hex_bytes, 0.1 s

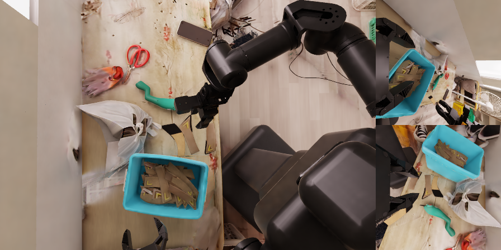R 33 1003 66, -24 91 -34, -30 26 92, 49. L -161 897 -284, -32 59 74, 92 0 40, 94. Camera 1190, 0 100 4, 100 0 0

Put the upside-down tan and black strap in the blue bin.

7C58348137ED7CF7BC78A800800800800800800000
